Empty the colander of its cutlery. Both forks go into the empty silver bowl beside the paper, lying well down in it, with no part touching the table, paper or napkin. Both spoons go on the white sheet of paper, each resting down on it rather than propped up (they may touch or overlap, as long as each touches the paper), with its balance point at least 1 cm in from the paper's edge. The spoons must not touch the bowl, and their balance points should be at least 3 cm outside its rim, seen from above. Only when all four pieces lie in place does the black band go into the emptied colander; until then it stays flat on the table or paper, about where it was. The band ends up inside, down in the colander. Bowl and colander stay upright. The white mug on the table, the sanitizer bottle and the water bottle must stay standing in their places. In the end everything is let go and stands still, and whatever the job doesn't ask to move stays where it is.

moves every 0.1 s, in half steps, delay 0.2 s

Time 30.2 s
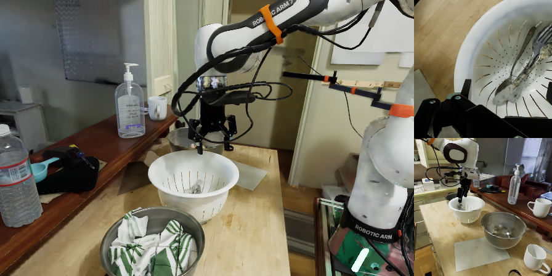C522 R510577408508598481410499456089e608468377

R467530495503562500500
R477524493500544500500
R480522493500542500500
R483520495500538500500
R481518497502538501500
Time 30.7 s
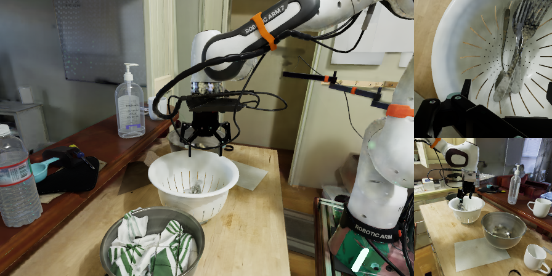C522 R503581408502598482401500489089e604469378

R487516497499528502500
R488516495499528502500
R488516495499528502500
R487516494500530500500
R487518494500530500500
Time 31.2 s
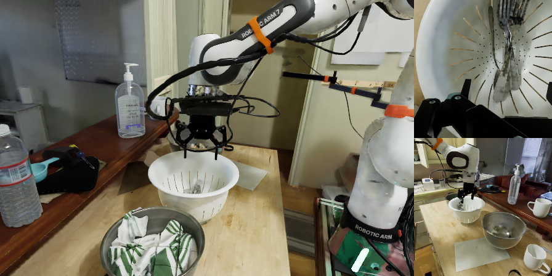C522 R500583408499598483400500505089e602469379

R490514494500524500500
R495512496499518502500
R498508496499512502500
R501506496499508502500
R501506496499506502500
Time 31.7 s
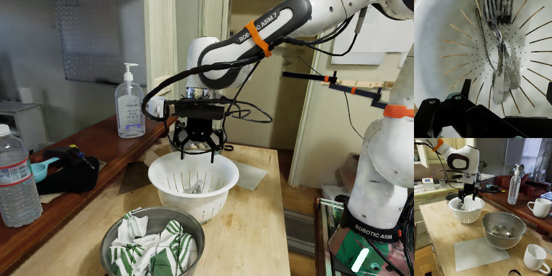C522 R498585408498599484402501518089e601469379

R501506496
R503506497
R503504497
hold
hold
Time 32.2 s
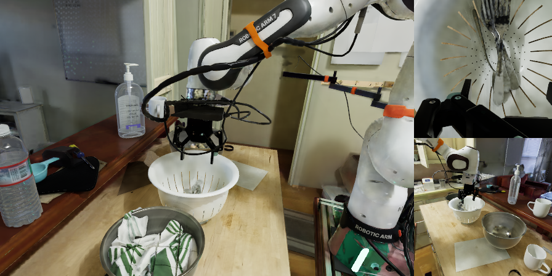C522 R498585407497599483402500520089e601469379

hold
hold
hold
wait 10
R503514497500498500460
R501528493500496500460
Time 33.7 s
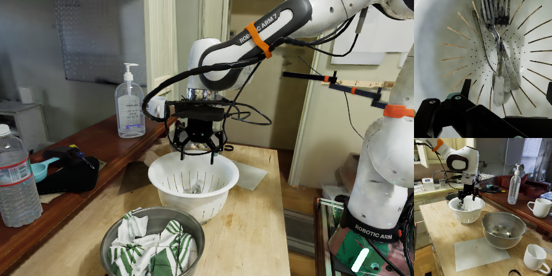C522 R498585407497599483402500521089e601469379

R498550490500494500460
R495566488500492500460
R491558489500492500464
R489558491499492502473
R487554491499492502482
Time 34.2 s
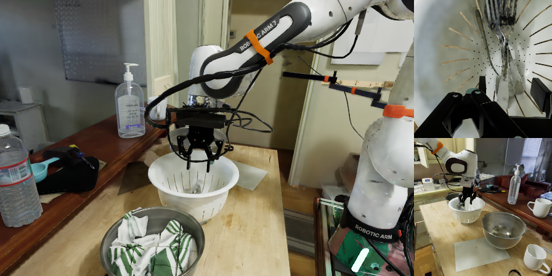C522 R499590406497599484402500520053e600469379

R487548491499492502492
R487546491499492502500
R487540491499494502500
R488536492
R488530495
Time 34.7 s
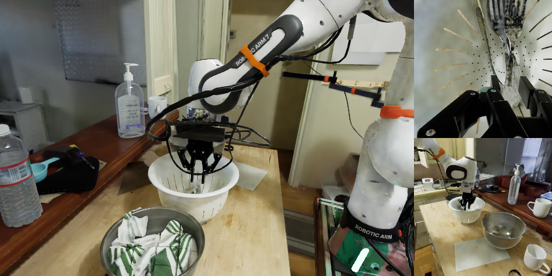C522 R499598405497599484402500518031e595470381

R488528495
R490526494
R490528494499494502500
R488528492499494502500
R490524494
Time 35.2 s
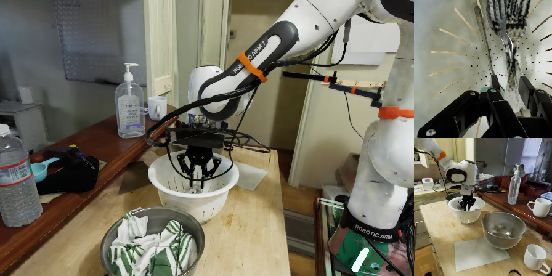C522 R498602404497599484402500518031e593471382

R488518495
R490512496
R490510496
R490510496
R490510496
